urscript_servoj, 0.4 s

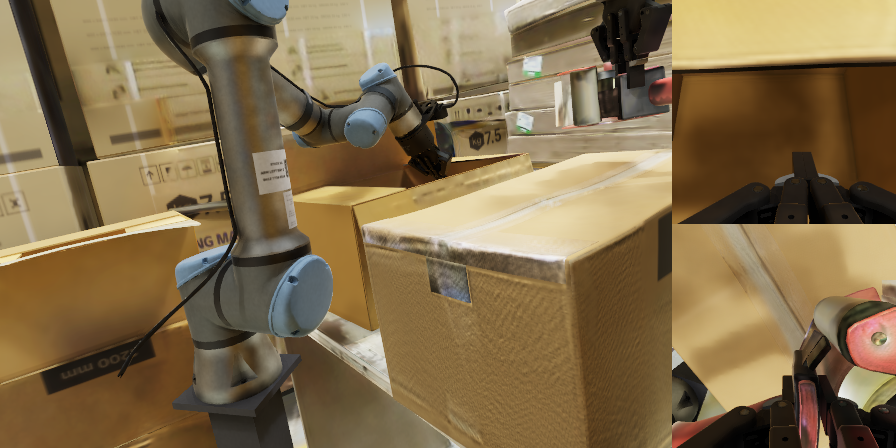R joints -12 -74 -96 -101 90 -36, 205 -150 383, 0 0 -100, 92 39 0, 18. L joints -102 -93 -117 -30 78 19, 527 175 222, 43 -31 -85, -57 -82 0, 1. Camera -561 2 389, 90 39 -20, 36 -92 -18
servoj([-0.2063, -1.2873, -1.6716, -1.7551, 1.5766, -0.6222]) # right
rq_move(201) # right
servoj([-1.7879, -1.6290, -2.0354, -0.5239, 1.3678, 0.3270]) # left
rq_move(253) # left

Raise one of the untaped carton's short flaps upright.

rq_move(255) # right
servoj([-1.8137, -1.7707, -1.9404, -0.4237, 1.3634, 0.2932]) # left
rq_move(255) # left
